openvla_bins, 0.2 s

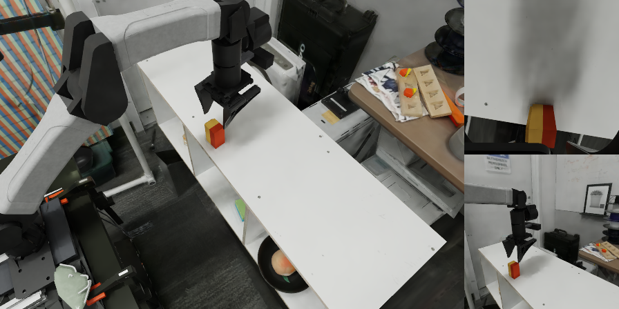R -40 -89 668, 1 54 84, 71 59 -38, 64. Camera 897, 0 -56 -83

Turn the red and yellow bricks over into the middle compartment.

127 127 129 119 115 105 219
